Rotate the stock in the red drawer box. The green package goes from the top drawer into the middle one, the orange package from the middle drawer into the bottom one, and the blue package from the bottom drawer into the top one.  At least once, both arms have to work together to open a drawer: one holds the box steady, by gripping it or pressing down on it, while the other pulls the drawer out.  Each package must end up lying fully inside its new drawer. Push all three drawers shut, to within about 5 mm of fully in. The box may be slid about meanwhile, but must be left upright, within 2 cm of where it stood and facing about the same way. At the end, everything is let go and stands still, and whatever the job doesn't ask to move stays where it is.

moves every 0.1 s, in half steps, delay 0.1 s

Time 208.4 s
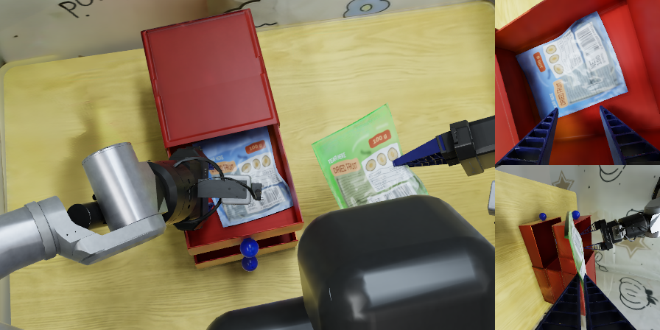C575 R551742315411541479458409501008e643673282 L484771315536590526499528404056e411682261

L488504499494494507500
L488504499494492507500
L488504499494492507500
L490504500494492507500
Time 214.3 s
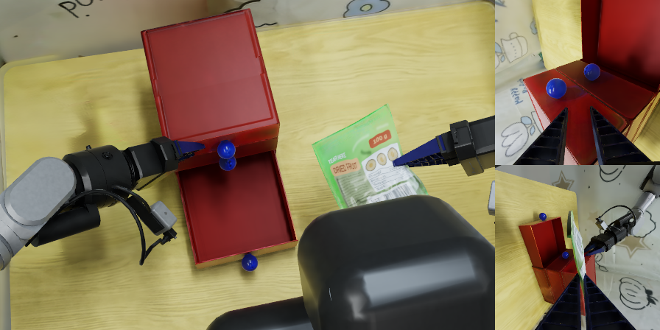C575 R551742315411541479458409501007e643673282 L478771330572560534441579485031e407696250

L497500505
L497500505
L497500505
L497500503
L497500503
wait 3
L503506478504500484509
L506512456509500471509
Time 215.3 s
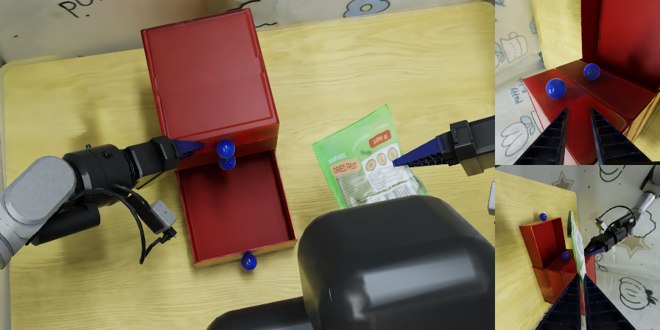C575 R551742315411541479458409501007e643673282 L478771331572560535441579486031e407696250

L503518458501500478506
L507526477498500491513
L512528490501502496513
L513532487499502496508
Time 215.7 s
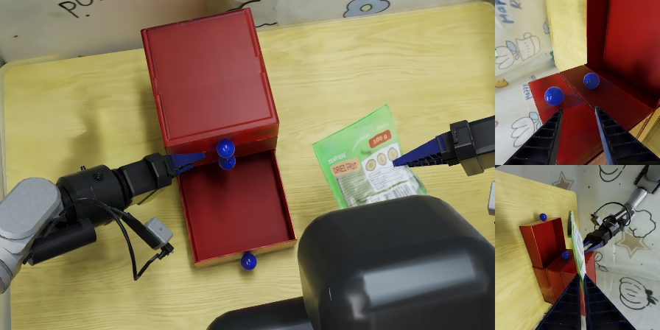C575 R551742315411541479458409501007e643673282 L479774326579549538451587489047e406704244

L509526488
L508520490
L510516490
L510514490
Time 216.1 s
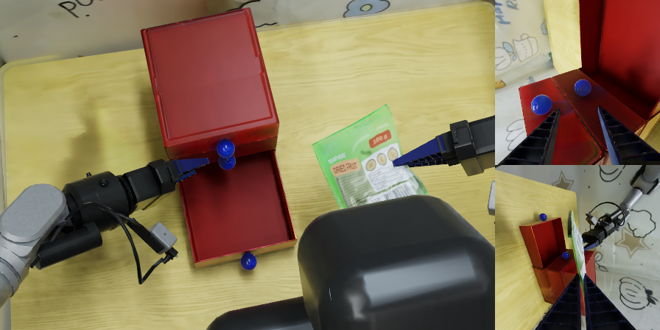C575 R551742315411541479458409501007e643673282 L479779326579548538452587489051e408709244

L508514490499502496500
L508514490
L508512490
L508508492
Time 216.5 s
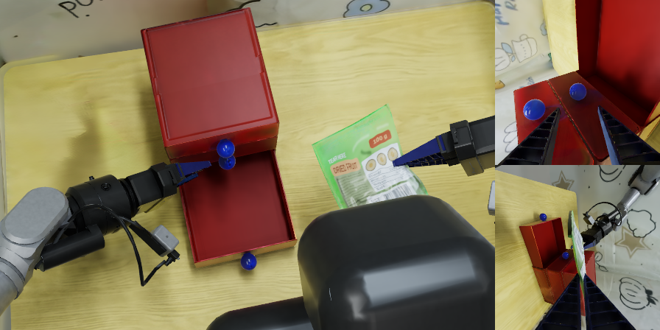C575 R551742315411541479458409501007e643673282 L480782325579547538453588489051e408711244

L508504492
L508502492
L508500492
L506500491
L506500491
L506500491
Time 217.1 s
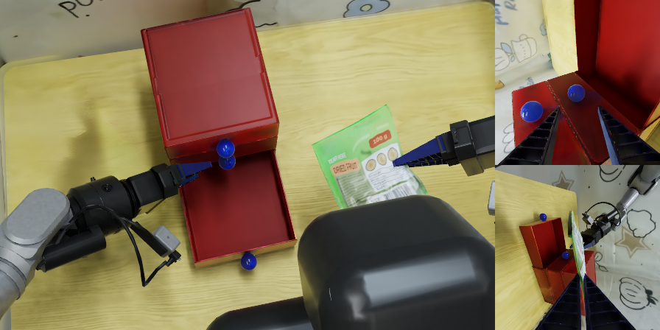C575 R551742315411541479458409501007e643673282 L480783325579547538453588489051e409712244

L505500495
L505500497
L503500497
hold
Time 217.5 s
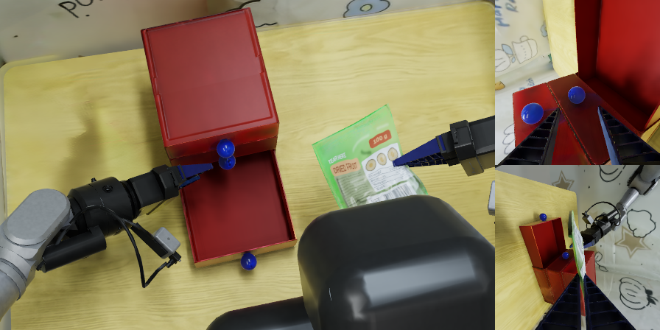C575 R551742315411541479458409501007e643673282 L481783324580547538454588489051e409712244

hold
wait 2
L516508512
L532518523500502498500
L537520529
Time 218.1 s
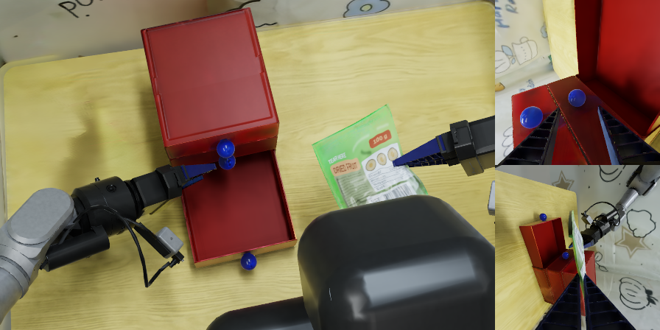C575 R551742315411541479458409501007e643673282 L482784324580547537454588489051e409713244

L532520523
L529518519
L529518517
L516512512
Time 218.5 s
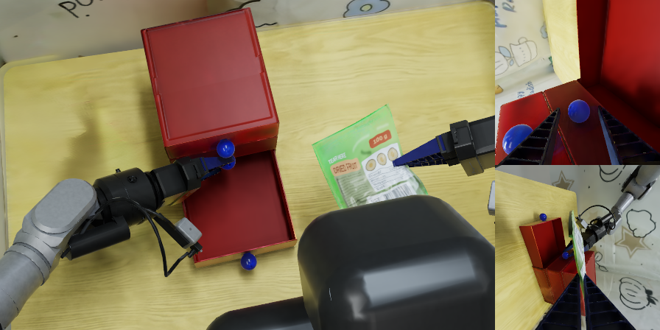C575 R551742315411541479458409501007e643673282 L490788329581546536455589490051e413719250

L505504505
L497500503500500500460
L499500504500500500460
L499500504502500500462
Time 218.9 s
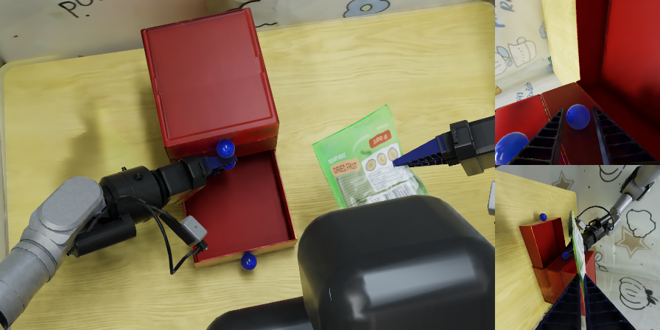C575 R551742315411541479458409501007e643673282 L492789330581546536455589490034e414720251

L497502503502500502472
L500502502500500502472
L500502502500498500472
L504502474500500500490
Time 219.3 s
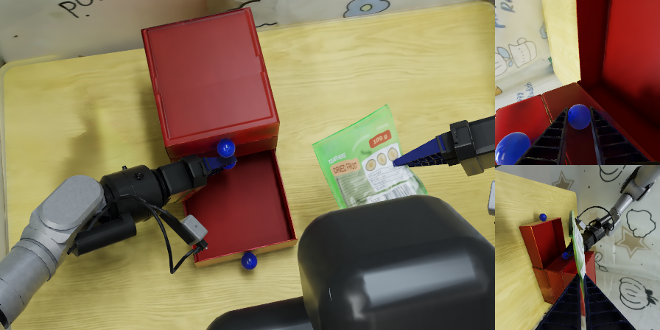C575 R551742315411541479458409501007e643673282 L492789330581546536455589490029e413720251

L510502447
L514502427496506499490
L515502423496508499490
L516502430496506499490
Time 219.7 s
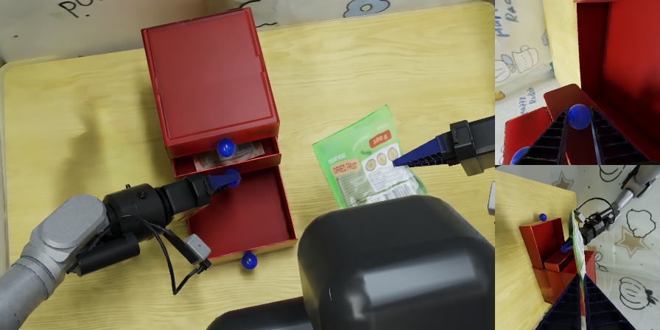C575 R551742315411541479458409501007e643673282 L494789320582546534455589490029e411719245

L516502430496506499490
L517502426496508499490
L516502428496508501490
L516502430496506501490
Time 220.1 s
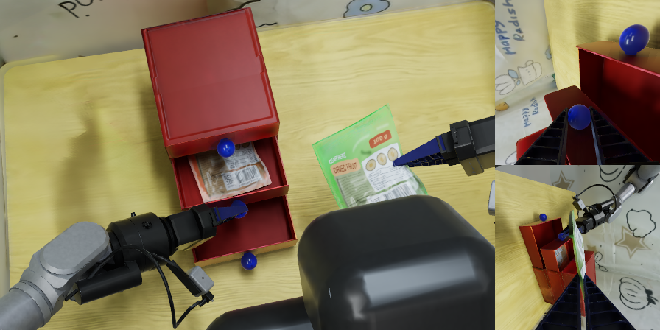C575 R551742315411541479458409501007e643673282 L497789308584546530455589490029e410717240

L517502426496506499490
L516502430494506499490
L510502445
L508502455
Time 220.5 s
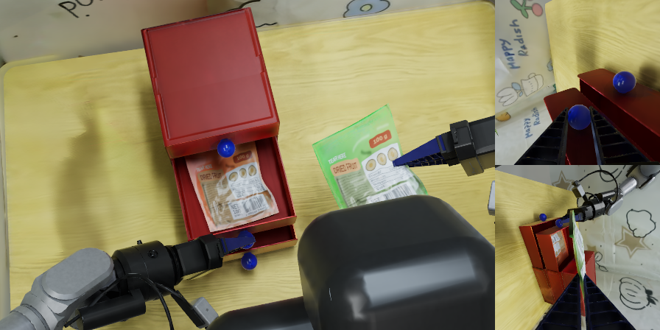C575 R551742315411541479458409501007e643673282 L500789294585547526454588490029e408714234

L504502472
L500502490
R476494517498502508493 L498502500500500500524
R449490534494504517493 L498502500500500500524
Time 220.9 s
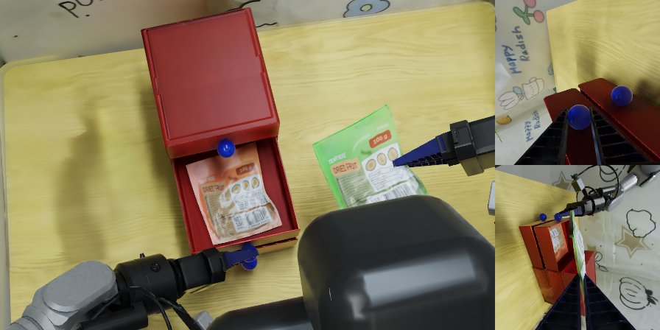C575 R551742316411540479459409501007e643674283 L501789289585546525455588490030e408713231

R447490533492504517493 L498502500500500500520
R449492534492506517494 L481484492
R444490541492506519494 L460470485
R449492534494504517493 L460470485500500498500
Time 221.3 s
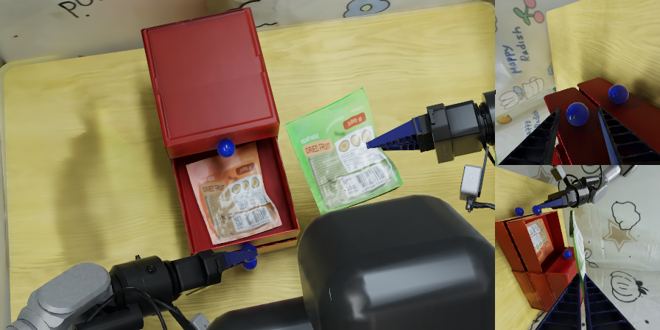C575 R541740321406529480469405507007e641680289 L500788288585547525454588490051e408712230

R456492533495506515494 L474454490503500488500
R454492533492506517494 L481436494504500482500
R450490532492504517494 L478430497504500480500
R466494523495502511494 L486452499503500486500
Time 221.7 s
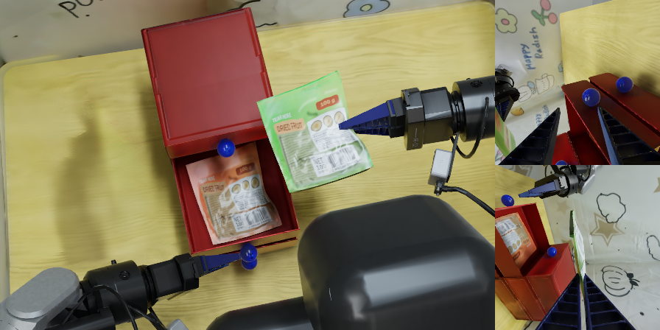C575 R530738329403514483483402514007e636689297 L493777286589539525462592492051e406705224

R466494523495504511494 L491456514505498489500
R459492530495506515494 L491444529505496485500
R449490534494504517494 L490434537506496483500
R468494524495504511494 L492460525502498490500
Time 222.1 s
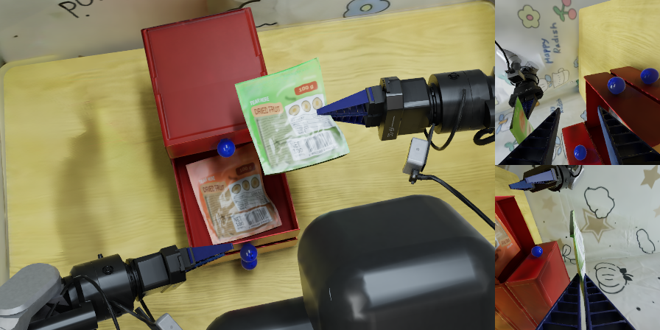C575 R522736334401504485493402518007e632696302 L491766289592528528473596494051e406702223

R488496510e496518501 L497464532502498490500
L500456547505496489500
L501446558505496487500
L501462539504498491500
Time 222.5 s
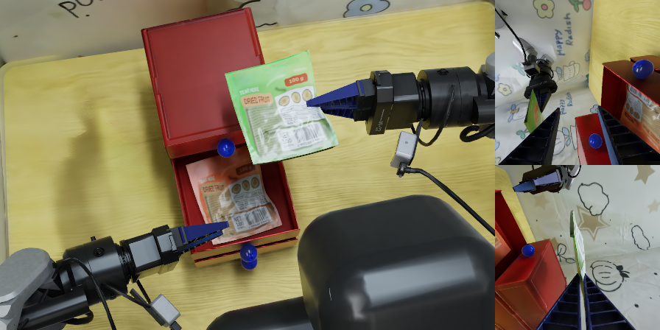C575 R519736336401500486497402520007e630700303 L490757297593521530480598495051e406703224

L501462539505496489500
L501454549503496486500
L501446558505496487500
L501462541506496491500
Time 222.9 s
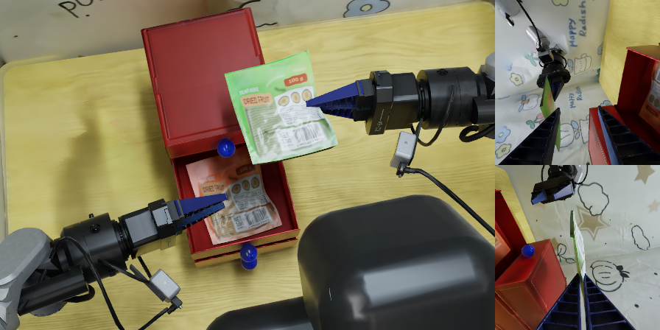C575 R519736336401500486497402520007e630700303 L491750304594513533487599496051e406705227

L503464540504496491500
L506456548503496486500
L504448556505496487500
L502466537504498491500
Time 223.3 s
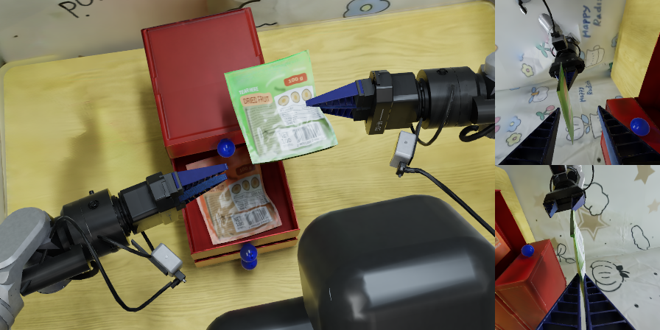C575 R519736336401500486497402520007e630700303 L491741315593504536496600499051e407709231

L517480526
L530488523
L534488522501500496500
L524490513
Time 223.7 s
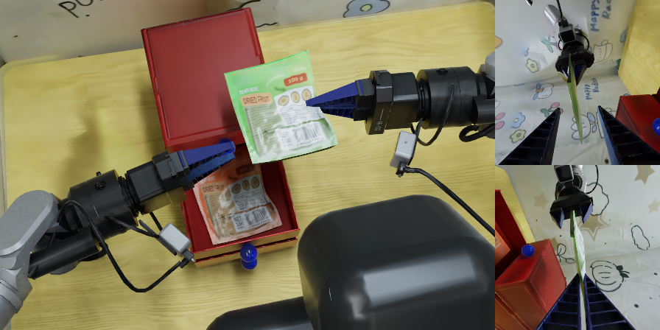C575 R519736336401500486497402520007e630700303 L495737321593501537499600500051e408712235

L519496508
L519498506
L520496504
L516496504
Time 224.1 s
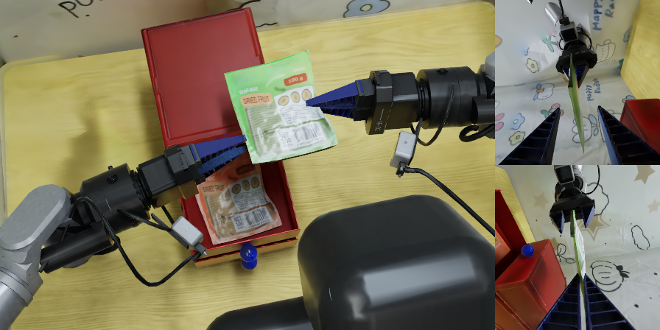C575 R519736336401500486497402520007e630700303 L499737323593500537500600500051e408714237

L513498505
L513498505
L513498505
L514498503
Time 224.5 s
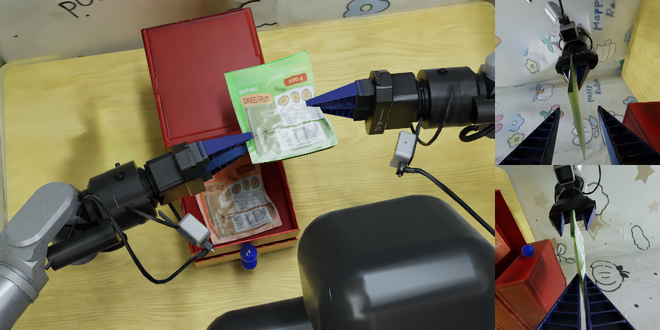C575 R519736336401500486497402520007e630700303 L501737324593500537500600500051e409715239

L510496502
L506496501
hold
L502498500500500500460
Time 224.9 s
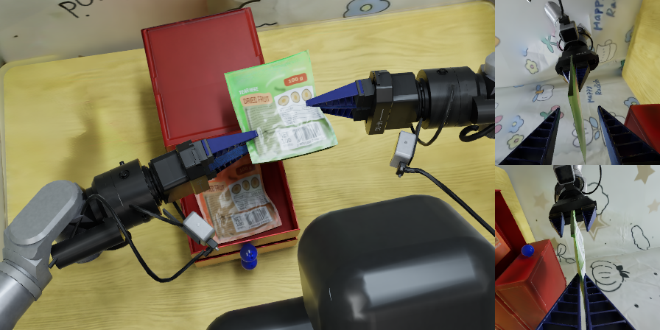C575 R519736336401500486497402520007e630700303 L502736324593500537500600500051e409716239

L502498500500500500460
L502498498500500500462
L500500500500500500482
L498502500500500500494
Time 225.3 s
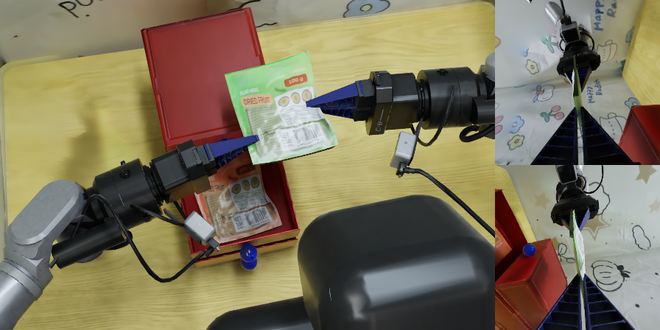C575 R519736336401501486496402520006e630700303 L503736324593500537500600500007e409716240

L498502500500500500494
L500502500500500500494
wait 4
R500498500500500500540
R500498500500500500540
R500502498500498500536
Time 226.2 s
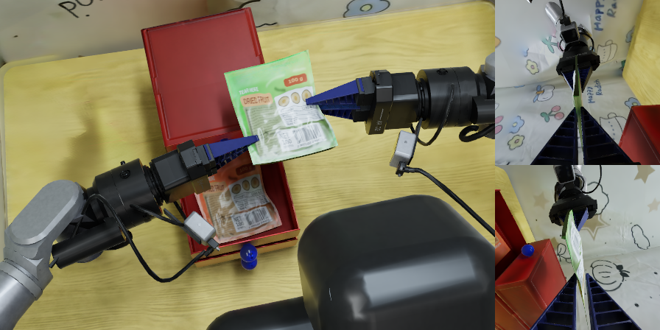C575 R519735336401500486497402520025e630700303 L503736324593500537500600500007e409716240

R502508500500500498516
R502508500500500498505
R500506498
R500504498
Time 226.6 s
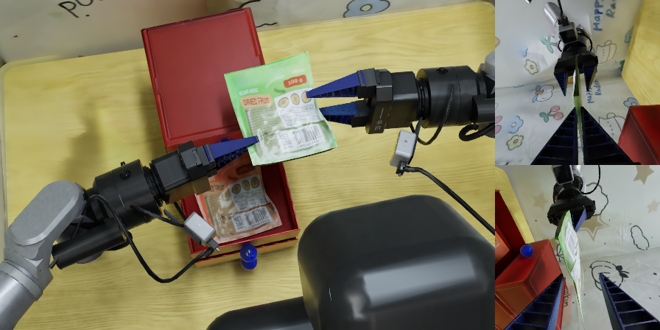C575 R519735336401500486497402520051e630699303 L503737324593500537500600500007e409716240

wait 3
R520504500497502497505 L479506520500498502494
R543506499493506494505 L458512542500496502494
R543506501495506495500 L458514540499496504494
R518510492490510492500 L460514540499496504494
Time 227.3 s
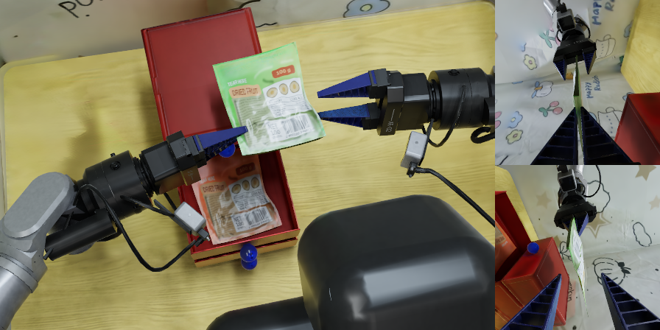C575 R523736336401502488495403522055e632698301 L499737328593501538499600500007e409716241

R502514484483516486500 L455516545499496504494
R499512479484514488500 L460514540
R495512478484514488500 L461514538499496504494
R492516480481516485500 L455516543
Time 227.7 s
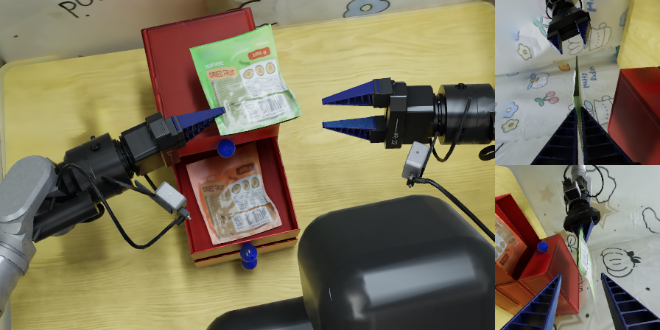C575 R525739334401510498490406533055e637693296 L490740337591503541497600500007e411716246

R492510480484512488500 L458516540499496504494
R494510480486512489500 L458516540499496504494
R494514480483516486500 L455516545499496504494
R494512480486514489500 L460514540
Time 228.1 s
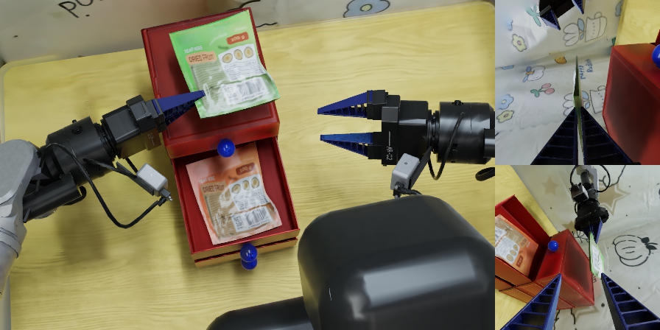C575 R524743331402520507485412545055e639689293 L481743345590505543495600499007e412717251

R492512480486514489500 L458514540499496504494
R492516480481518483500 L453520545
R492508480484512488500 L461516538499496504494
R492510480485512486500 L477528521
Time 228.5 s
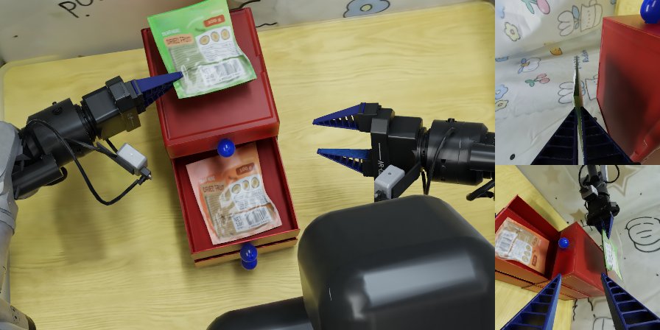C575 R523746327406531515482420557055e641689290 L473746354589507545492600499007e416719258

R494520480482518482500 L487542511
R488518473480518479500 L492542506
R488518479479520477500 L495528503
R486516482483518476500 L498520502
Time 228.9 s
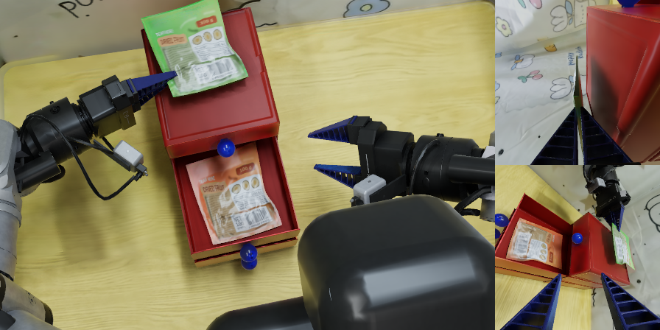C575 R522752323414547521479432570055e642698287 L470753356589508545492600498007e420722262

R483516484483514474500 L500520500
R483516486483512474500e446534568 L500518500
R485518486486512472500 L498524498
R484522488486512470500 L498524498
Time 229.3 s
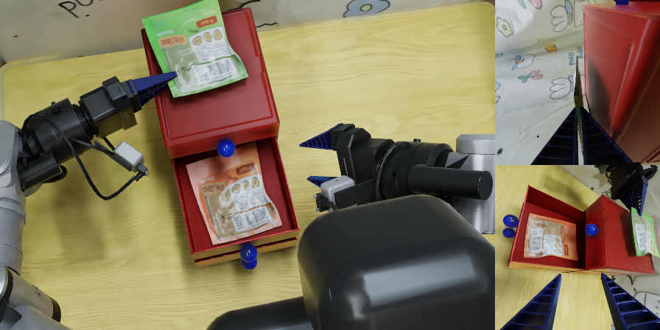C575 R520756321426564522477445580055e635708294 L470754357589507545493600500006e421723264

R482520488487512468500 L498522498
R485522493487510468500 L498522498497498503495
R484522496487508468500 L499522496495498503495
R486524499485508466500 L499522496495498503495
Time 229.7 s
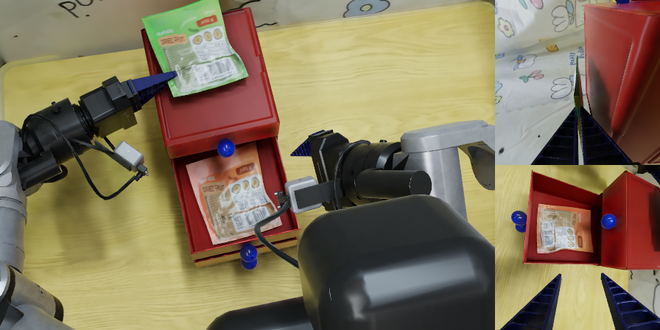C575 R517762318447583519473462589055e614713311 L470754357589505545494600501006e422724264

R484522498485508466500 L499522496495500505495
R486524499485510466500 L499522496
R488524499487510466500 L499522494
R490522500489508469500 L497522493
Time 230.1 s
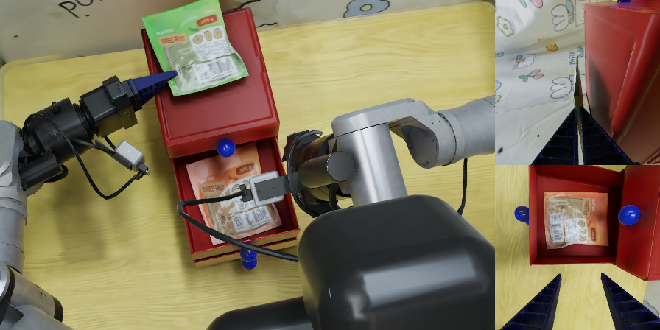C575 R514767317470595512472479594055e594711319 L470754357589506546494600500006e422724264

R490518500489508475500e434456518 L497522493
R492516500490508479500e449450515 L497522493
R497506505497504487500 L497522493
R498506502496502491500 L497522493
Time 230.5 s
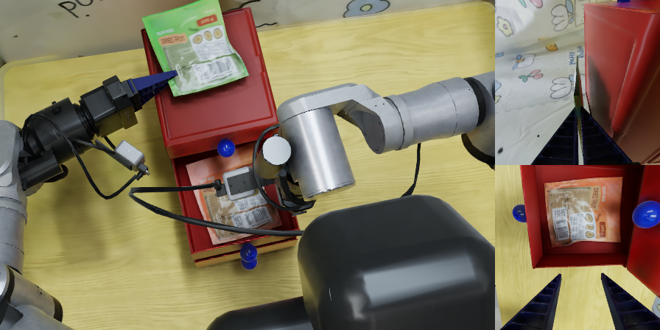C575 R512771317487599506474491596055e580705322 L470754357589506546493600500006e422724264

R498508500494504488500 L497522493
R496510499493504486500e464466504 L497522493
R496510499493504486500e462458504 L497522493
R497508505497504485500 L497522493
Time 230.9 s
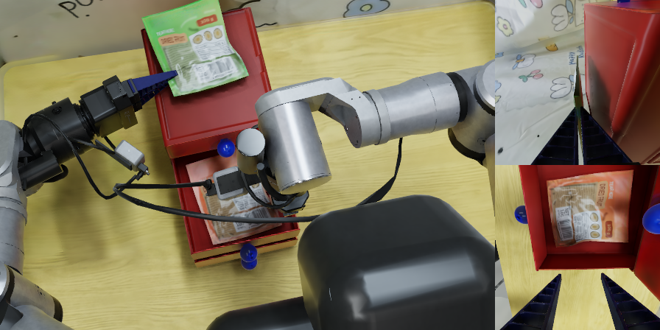C575 R511772316495600501476498597055e575702323 L470754357589506546493600500006e422724264

R498506500498502491500 L497522493
L497522493
Re500486502 L497522493
Re500486502 L497522493
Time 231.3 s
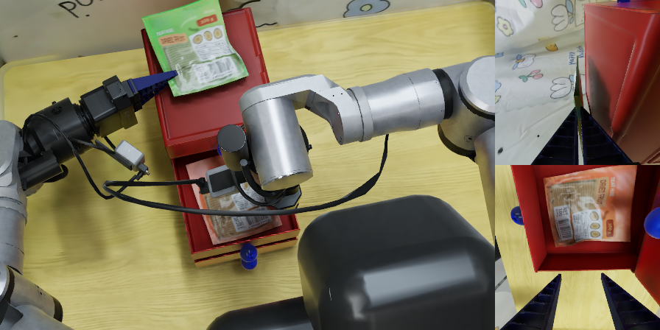C575 R511774316500600500477500597055e570700323 L470754357589506546493600500006e422724264

R502498502 L497522493
L497522493
L497522493
L497522493
L497522493
L497522493
L497522493
L497522493
R496522509502500490500 L497524493
R494544517504502480500 L497526493
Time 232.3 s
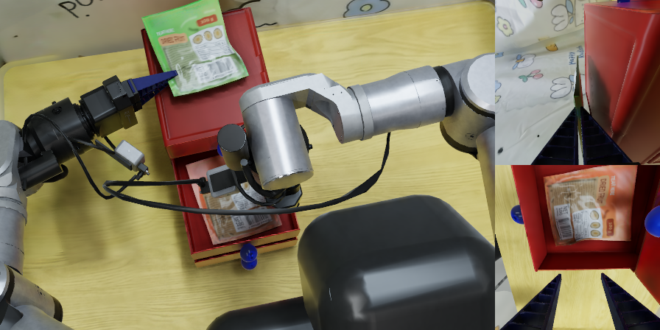C575 R511774317501600500477500597055e569699323 L470754357589506546493600500006e422724264

R497556512504500484500 L497526493
R503550507503500495500 L497526495
R504544501e495508497 L497528495
R500526498e494496499 L497528495
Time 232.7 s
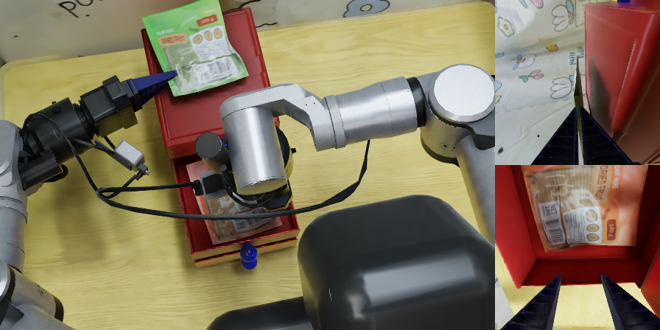C575 R510783319509600503477499597055e563702321 L470754357589506545494600500006e422724264

R502520500 L497528495
R500522500 L497528495497498505495
R500524500 L497528493497498505495
R500518500 L497528495495498505495
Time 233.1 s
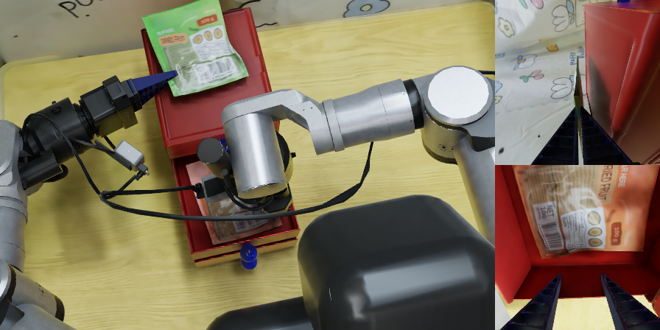C575 R511788319509600503477499597055e563702321 L470754357589505545494600501006e422724265

R500516498 L497528493495500505495
R500514498 L497528493495500505495
R498514498 L497528493495500505495
R498514500 L497528493495500505495
